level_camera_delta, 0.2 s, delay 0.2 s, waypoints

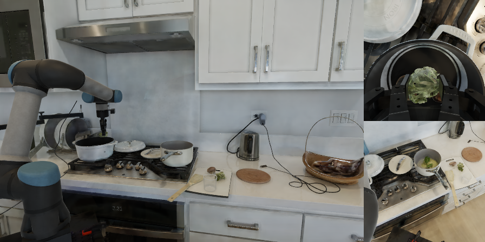R -524 304 1321, 1 100 -1, 26 -1 -97, 39. Camera 512, 0 17 99, 100 1 0

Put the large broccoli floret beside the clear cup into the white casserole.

R482500496499499500501
